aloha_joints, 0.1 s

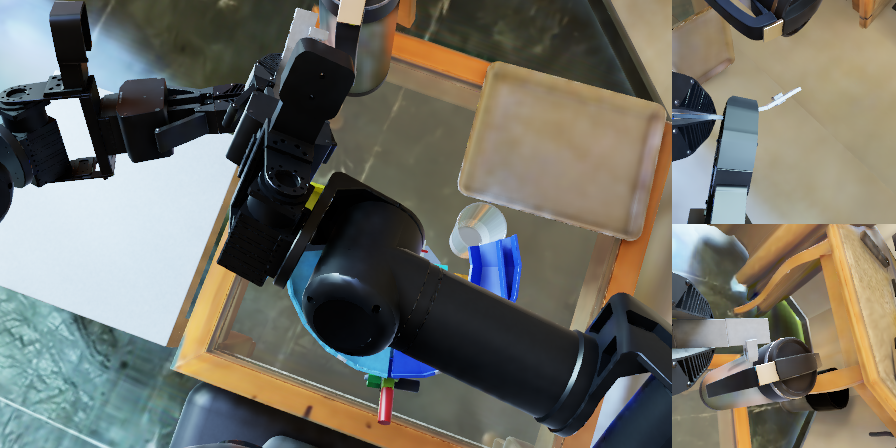R joints -41 -8 81 -98 -81 -3 -72, 435 155 374, 75 24 -61, 4 -95 -31, 23. L joints -11 63 -52 -93 84 -8 -43, 402 172 358, 46 -88 -7, -65 -39 66, 3. Camera 172 16 1086, 18 6 -98, 31 -95 0
[-0.195, 1.099, -0.911, -1.618, 1.468, -0.139, -0.754, 0.03, -0.719, -0.143, 1.417, -1.704, -1.407, -0.060, -1.264, 0.24]

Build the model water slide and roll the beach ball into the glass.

[-0.198, 1.099, -0.911, -1.620, 1.469, -0.136, -0.750, 0.00, -0.718, -0.142, 1.417, -1.703, -1.407, -0.061, -1.263, 0.00]
